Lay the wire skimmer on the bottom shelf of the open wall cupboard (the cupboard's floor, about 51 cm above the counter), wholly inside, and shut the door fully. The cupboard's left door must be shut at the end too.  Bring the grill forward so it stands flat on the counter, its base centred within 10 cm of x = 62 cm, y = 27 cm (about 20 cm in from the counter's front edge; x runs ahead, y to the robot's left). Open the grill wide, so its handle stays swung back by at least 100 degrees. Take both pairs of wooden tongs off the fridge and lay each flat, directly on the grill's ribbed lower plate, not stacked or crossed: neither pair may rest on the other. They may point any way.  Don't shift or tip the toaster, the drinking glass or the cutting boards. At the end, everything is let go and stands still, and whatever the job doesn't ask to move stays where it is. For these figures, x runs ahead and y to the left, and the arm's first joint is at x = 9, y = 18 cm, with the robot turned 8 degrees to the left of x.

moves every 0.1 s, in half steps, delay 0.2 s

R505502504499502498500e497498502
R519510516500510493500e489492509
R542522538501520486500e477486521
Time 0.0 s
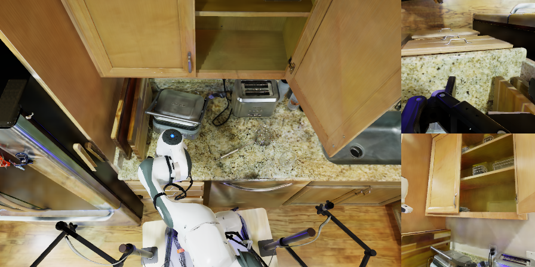C562 R451776349477597502403477506085e513697238

R571534562502532476500e462476535
R598546583503542466500e450466552
R618556597503552458500e440460571
R633560606505558455500e435456589
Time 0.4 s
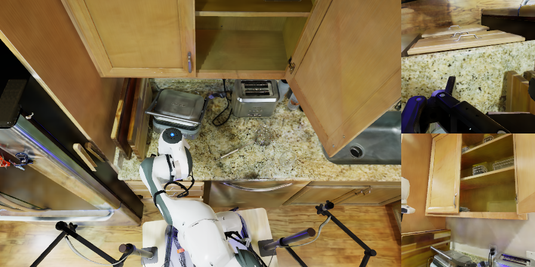C562 R460780355487599505402486517085e510695241

R642562610506560452500e433454606
R650564612509560453500e438454622
R654566610510560454500e448458637
R652570607512558458500e459464649
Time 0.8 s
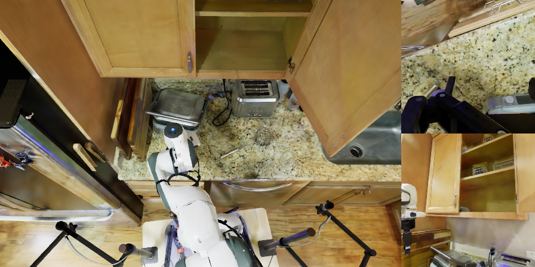C562 R485791371516598509413510548085e501689255

R646574601514552461500e473472655
R636580593515548467500e488480657
R624586584517542473500e505488654
R610590573518538480500e519496647
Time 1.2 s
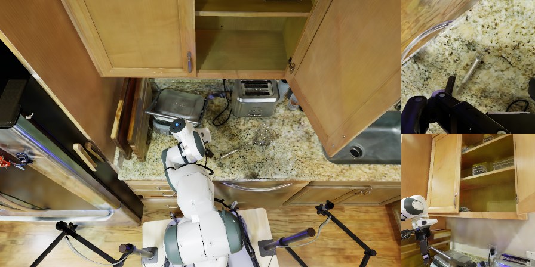C562 R507800382537593508430522568085e498685271

R595590564518532487500e530504638
R579590553516528492500e539510626
R565586545515524498500e544514611
R551578537514520501500e546516594
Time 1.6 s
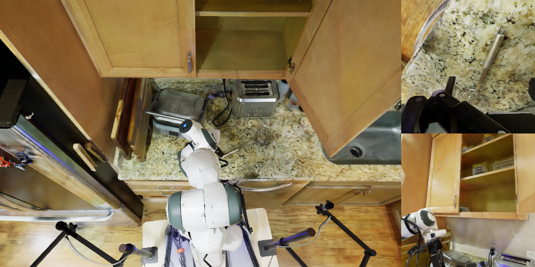C562 R525815390548587508447521582085e501685291

R539566530514516503500e542516577
R529552525512514504500e535514558
R521534520509510504500e527512540
R513516518507506503500e516508523
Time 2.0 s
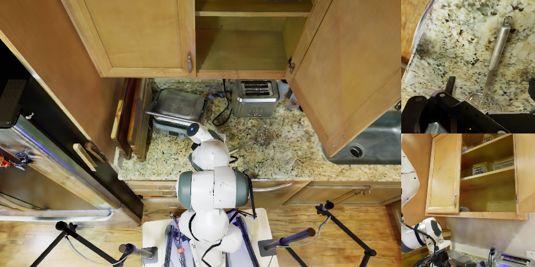C562 R531824392548587509453517586085e505686301

R507504515
R501498513
R500496512
R499496510
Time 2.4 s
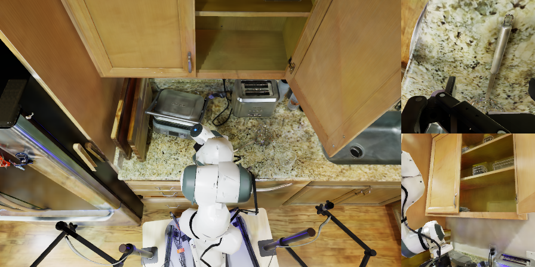C562 R532827393547588509455515588085e507687305

R501498509
R501498509
R501500506
hold
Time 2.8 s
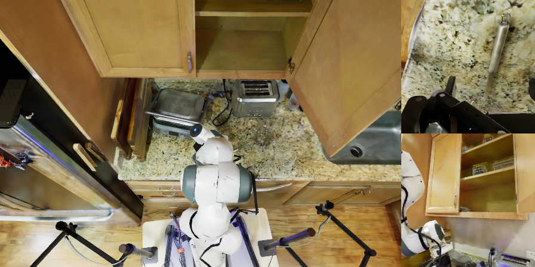C562 R532827394547588510455514588085e508687305

hold
hold
hold
hold
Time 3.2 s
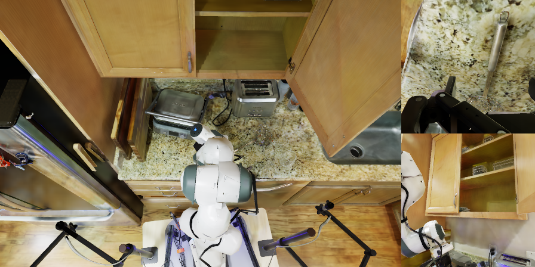C562 R532827395547588510455514588085e508687305

hold
R516520511500500500462
R532542522500500500462
R551570537500502500464
R563590546498504501473
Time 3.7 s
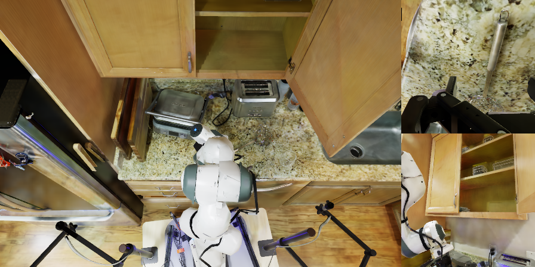C562 R534828396548587511455514588074e510689308

R564602548498504504483
R559604546498502504492
R543594537
R532582530
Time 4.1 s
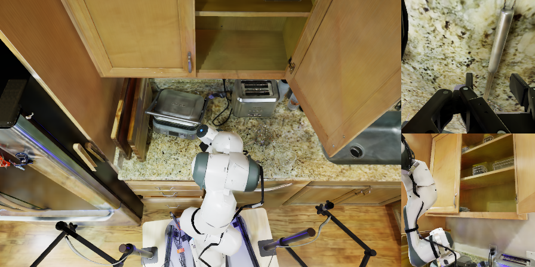C562 R543840401548587510455514588047e517694319

R520566521
R515554517
R511534510
R507518508
